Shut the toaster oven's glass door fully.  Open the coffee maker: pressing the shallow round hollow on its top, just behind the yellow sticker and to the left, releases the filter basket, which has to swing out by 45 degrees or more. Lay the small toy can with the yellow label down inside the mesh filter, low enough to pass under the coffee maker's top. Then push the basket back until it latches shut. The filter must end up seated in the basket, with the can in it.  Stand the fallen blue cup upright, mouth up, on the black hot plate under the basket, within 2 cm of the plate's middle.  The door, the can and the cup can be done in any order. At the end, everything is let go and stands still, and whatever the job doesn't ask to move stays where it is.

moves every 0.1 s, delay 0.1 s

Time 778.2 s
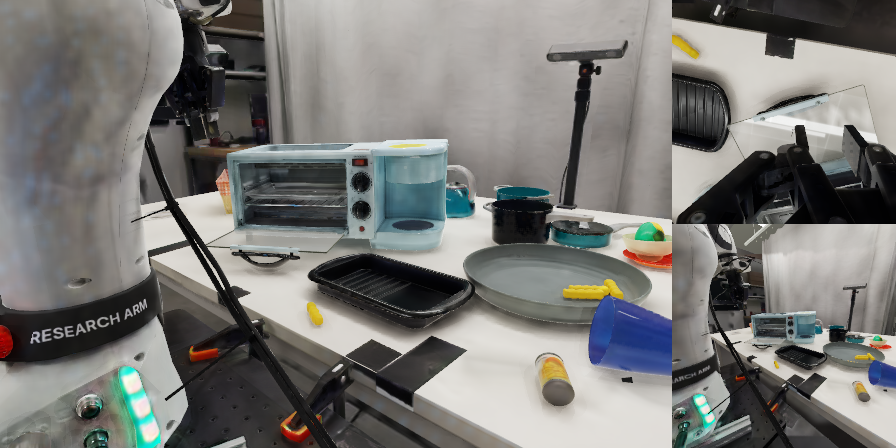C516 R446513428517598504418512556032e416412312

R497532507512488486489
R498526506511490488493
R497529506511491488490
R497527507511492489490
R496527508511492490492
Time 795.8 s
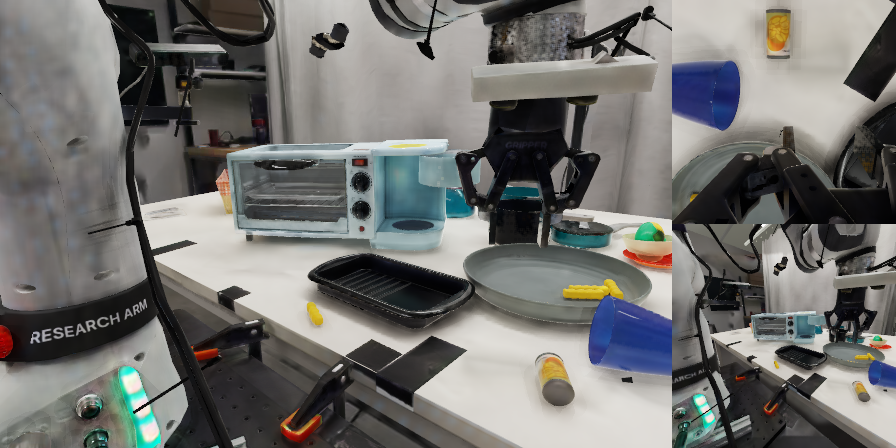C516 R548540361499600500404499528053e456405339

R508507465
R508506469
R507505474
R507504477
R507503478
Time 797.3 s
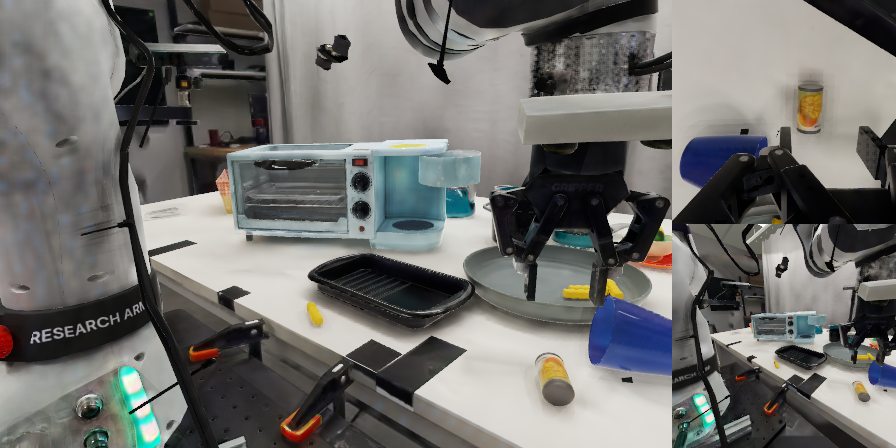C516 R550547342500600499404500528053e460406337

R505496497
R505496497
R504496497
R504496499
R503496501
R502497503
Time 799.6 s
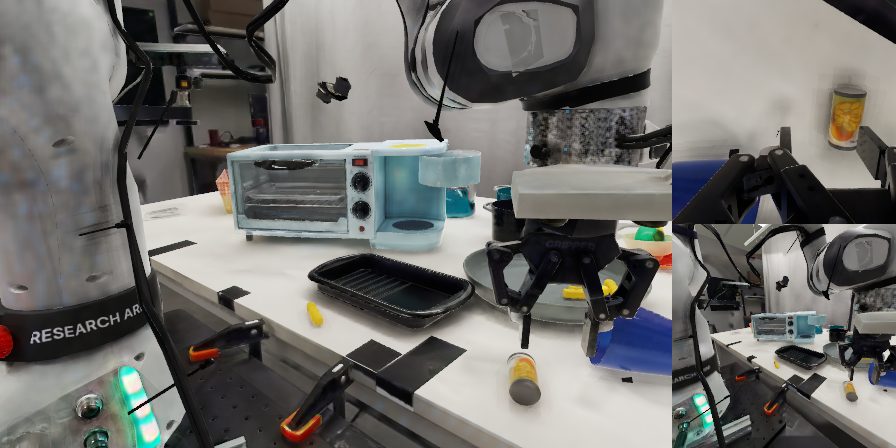C516 R550561342499600500404499529053e473410341

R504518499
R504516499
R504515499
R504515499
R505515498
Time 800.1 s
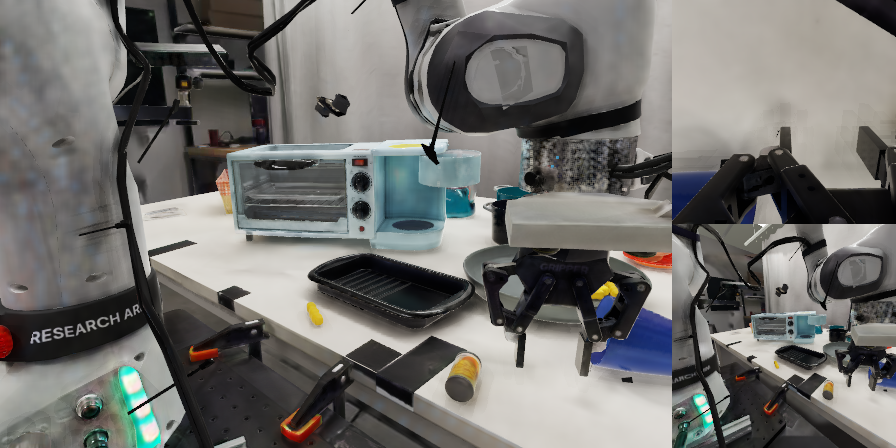C516 R549566343499600500404499529053e477412343

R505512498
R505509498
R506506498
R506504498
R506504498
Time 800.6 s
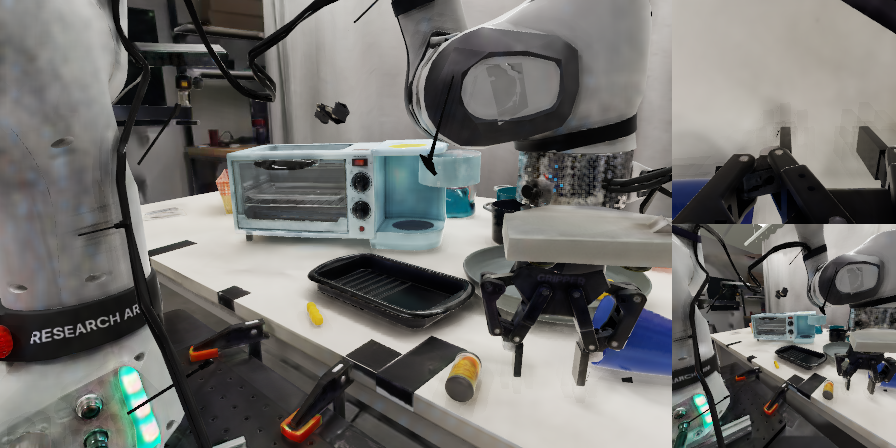C516 R549568343499600500404499529053e479413343

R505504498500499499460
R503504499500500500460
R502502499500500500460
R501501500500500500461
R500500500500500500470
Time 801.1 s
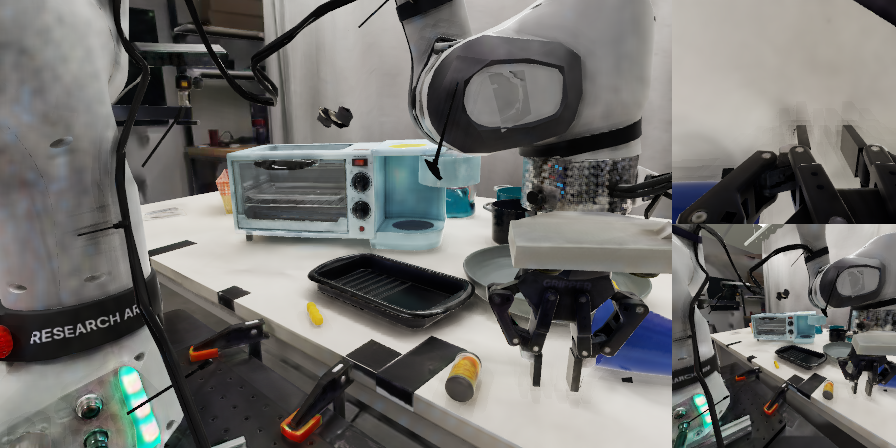C516 R551569342500600500404500528020e480414344

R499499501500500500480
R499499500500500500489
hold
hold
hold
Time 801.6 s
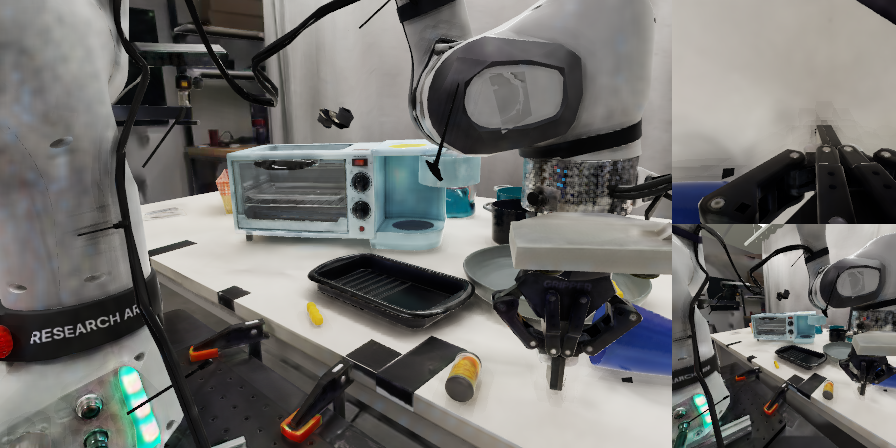C516 R551569342500600500404500528000e479413343

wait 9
R494478501500500500519
R488457501500500500519
R474451503500502500534
R463452504500505500525
R458463506500505500516
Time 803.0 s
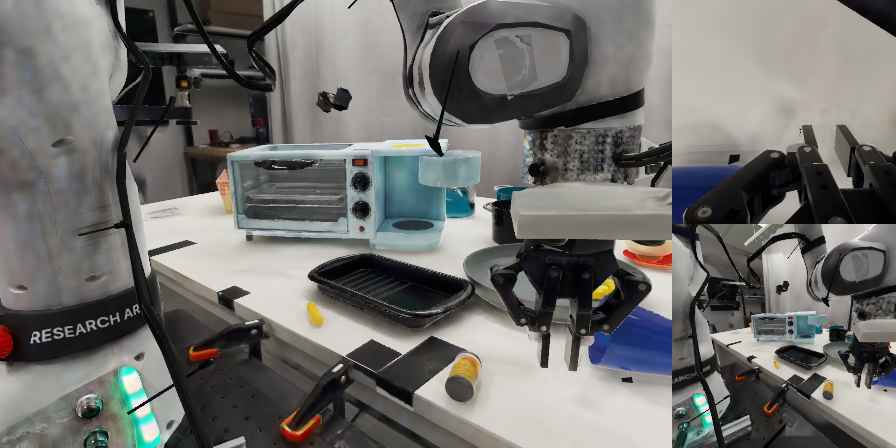C516 R549560342501600500404501528030e472410341

R456477506500505501524
R460488505500505501517
R465494504500505501515
R471496503500505501506
R477496503500504501500
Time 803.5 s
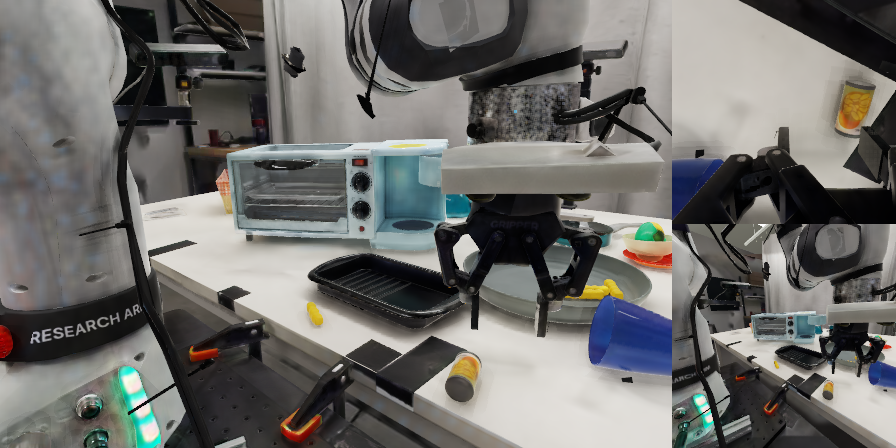C516 R537555344500600500406500533054e457406337

R482496503500503500500
R484496503499503500500
R485497503499503500500
R486497503499503500500
R487497503
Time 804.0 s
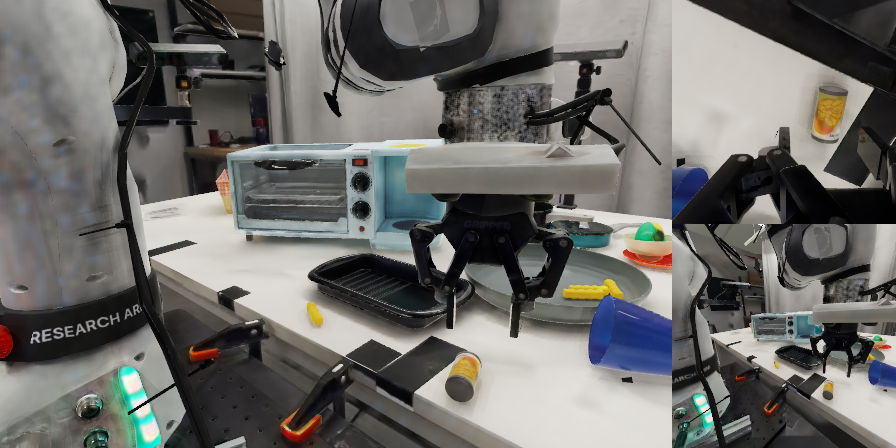C516 R532555344500600500406500535054e453405336

R490497503
R493497502
R495497502
R497497502
R497497502
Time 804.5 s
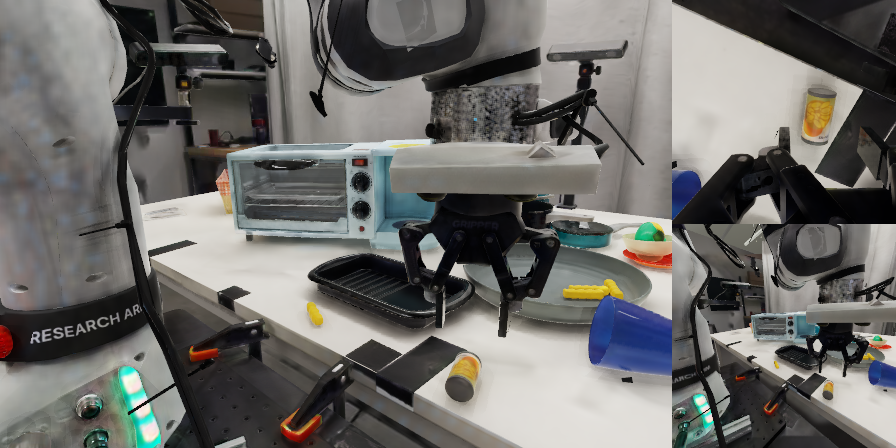C516 R530555344500600500407499536054e451405335

R497497501
R497498501
R497498501
R498499501
hold
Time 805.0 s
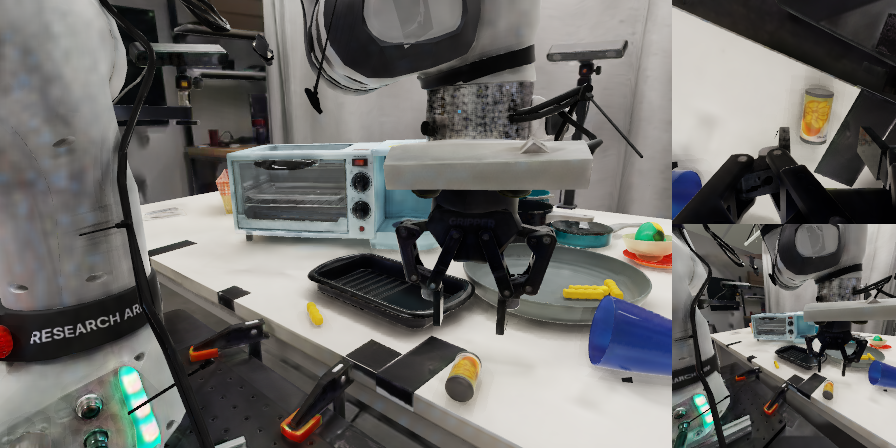C516 R529554345500600500407500537054e450405335

hold
hold
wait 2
R500512500500502500500
R500522500500504500500
R501529500500505500500
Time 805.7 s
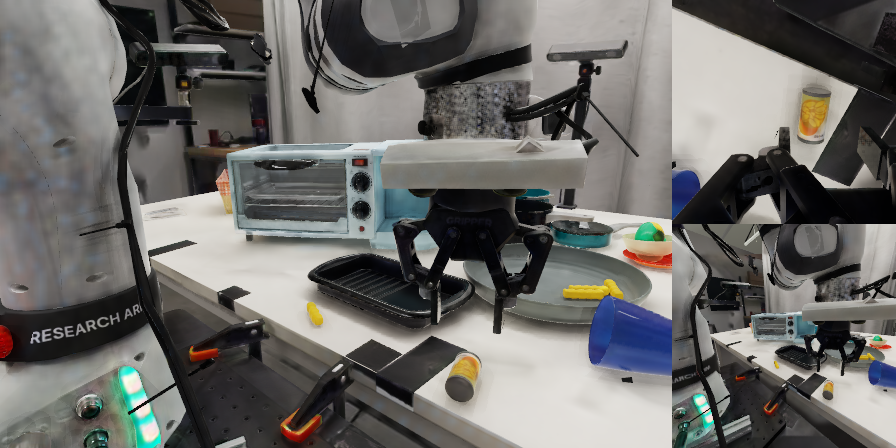C516 R528555345500600500407500538054e451405335

R502527500500504500500
R504527499500504500500
R505525499500503500500
R506523499501503499500
R507521499500503499500
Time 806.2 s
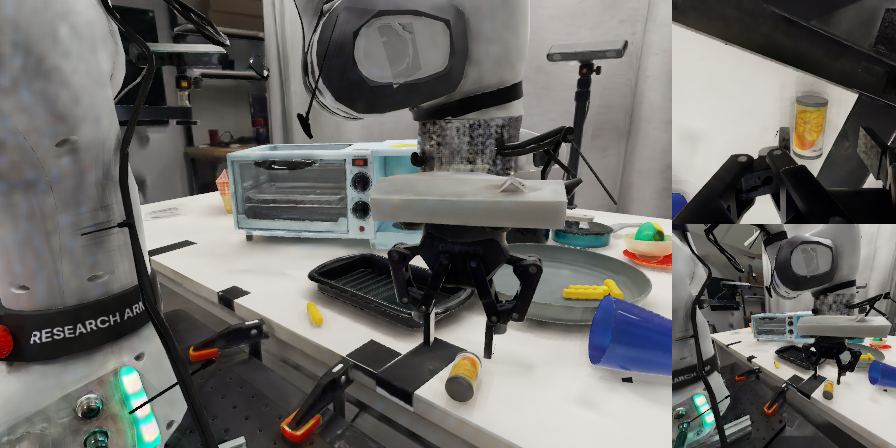C516 R527562345499600500409499542054e458406338

R507519498
R508518497
R508517498500502499500
R508517498
R509515498
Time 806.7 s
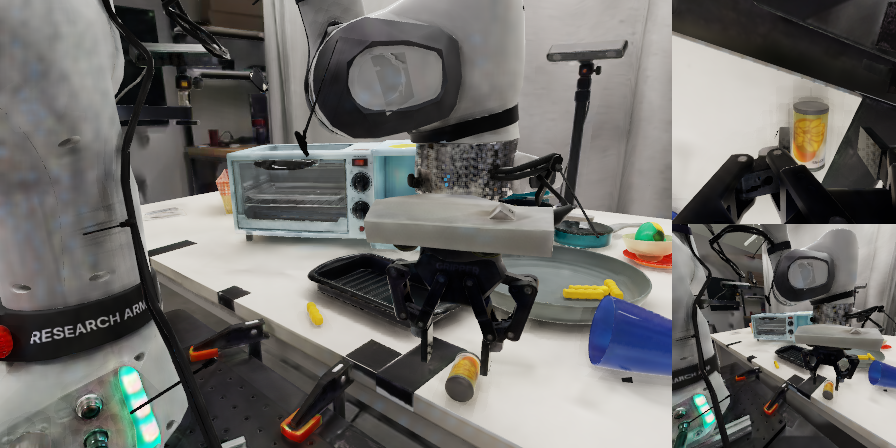C516 R527566346499600500411499545054e463407340

R509512498
R509509498
R509508498
R509507498
R509507498500499499460
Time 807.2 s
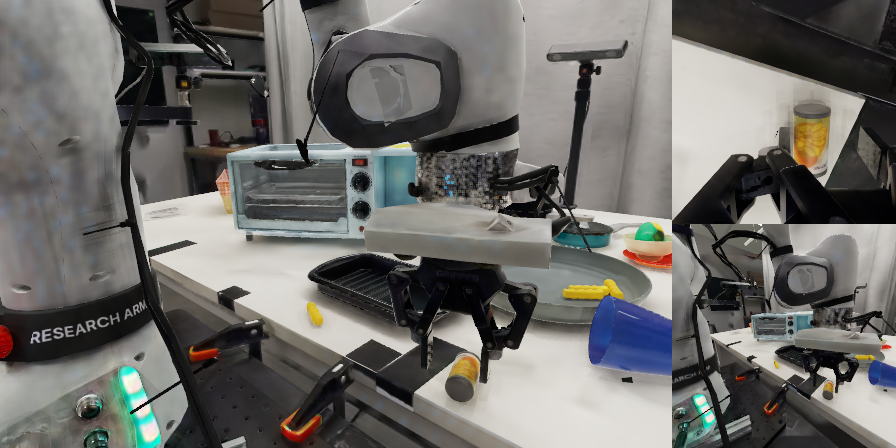C516 R527567346499600500411499545054e466408341

R507506498500499499460
R505505498500499500460
R502503499500499500460
R501501499500500500468
R499500499500500500474
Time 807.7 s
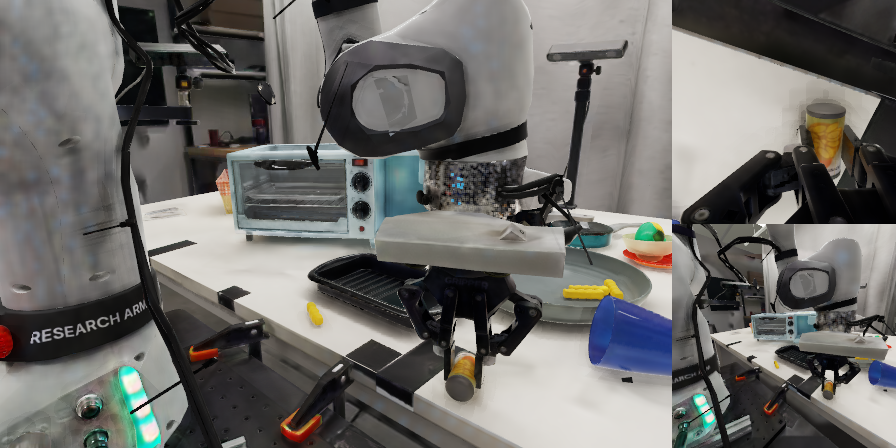C516 R529569345500600500410500544025e468408342

R499500499500500500475
R499500499500500500475
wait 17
R499477504500501501490
R500455509
R501433513501503502490
R504415518502504501490
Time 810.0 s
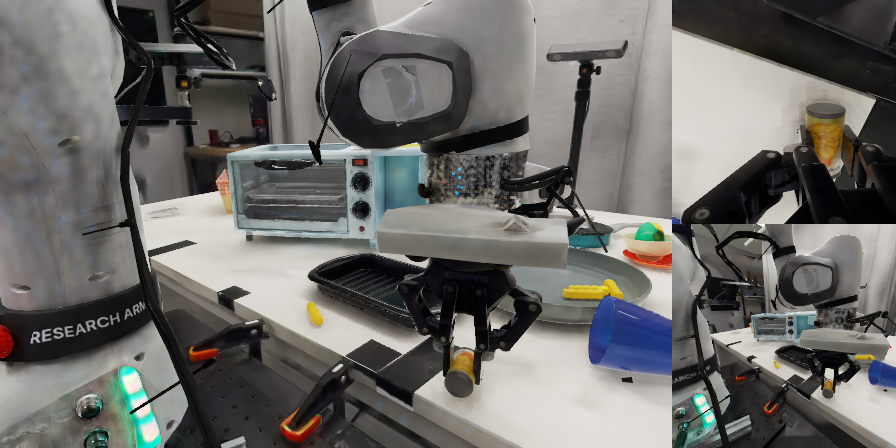C516 R529564346498600499410498544025e462407339

R504430515502504499490
R504434520502504499490
R502439525501504501490
R504448535501504502490
R507454542500504502490
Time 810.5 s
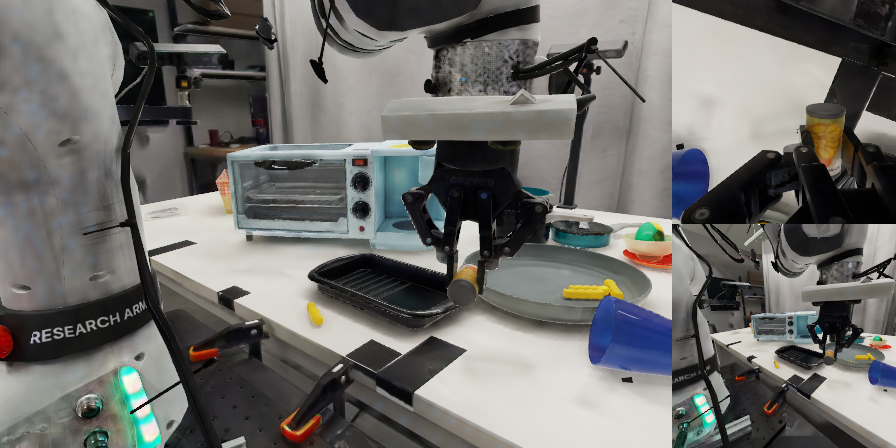C516 R531542352497600502411497546025e443404333

R508463544501504502490
R508470547501505503490
R509474549501505503490
R510477551501505503490
R509483539501505503490
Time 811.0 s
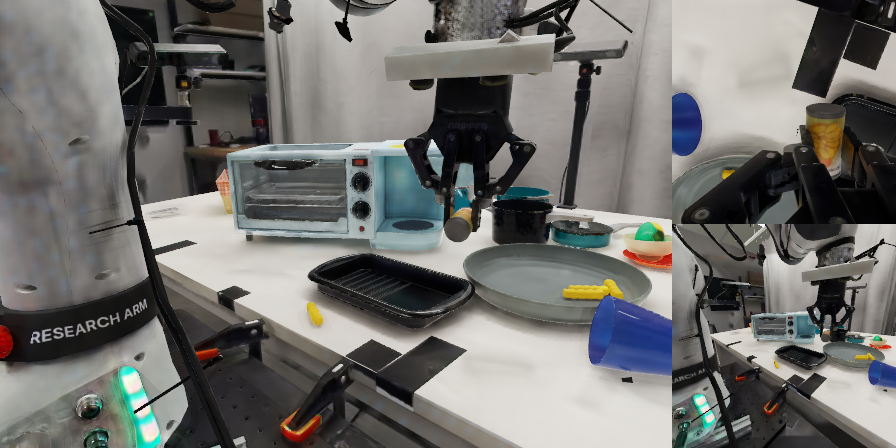C516 R534532368497600504412496548025e440404333

R509485539500505504490
R510485541500505504490
R512483548500505505490
R510485540500504504490
R510485542500504504490
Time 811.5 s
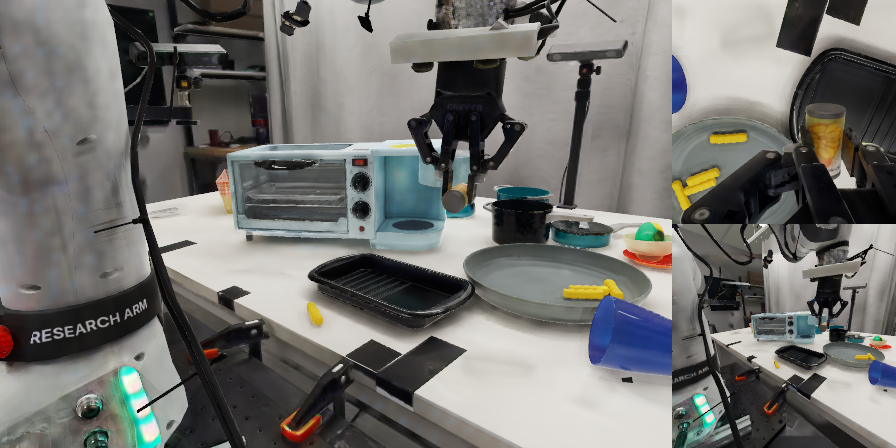C516 R537528381495600505414494550025e444404336

R510484544500505504490
R511482549501505504490
R509484540500504504490
R509484542500504504490
R509484544500505504490
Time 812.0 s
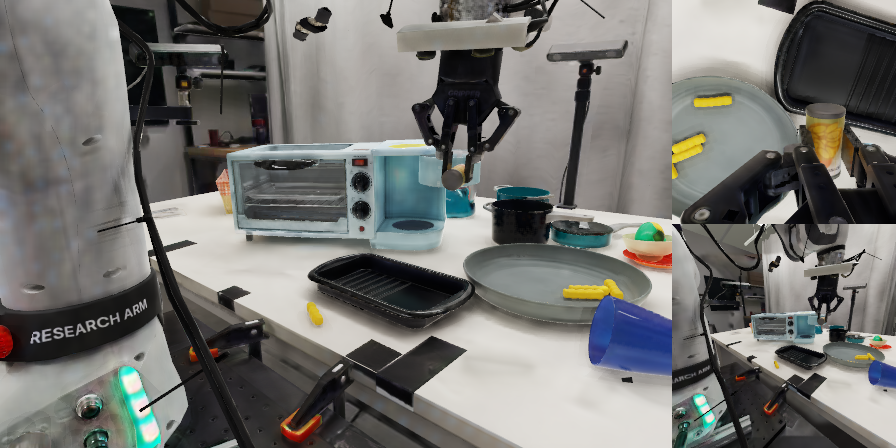C516 R540525394494600506415491552025e449405340

R510482550500505504490
R508485540500504504490
R508485542500504504490
R509484544500505505490
R510482549500505505490
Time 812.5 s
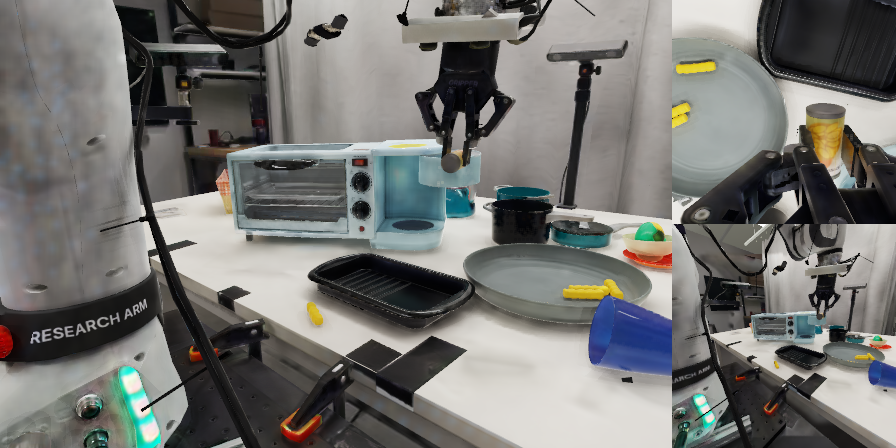C516 R543521407492599508416489554025e455406345

R508484541500504504490
R509485543500504504490
R510486545500505504490
R511485550500505504490
R509487541500505504490
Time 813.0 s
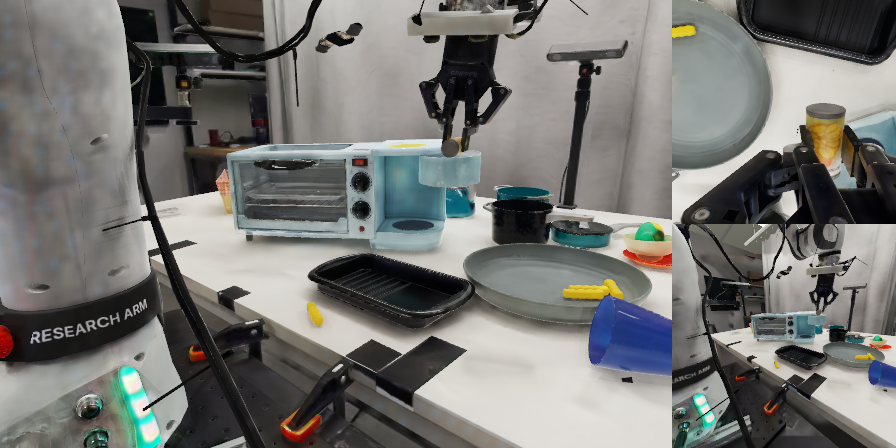C516 R546517421490599510418486556025e461408350

R511490542500505505490
R513492544500505505490
R515492547500505505490
R512493541499505504490
R511495538499505504490
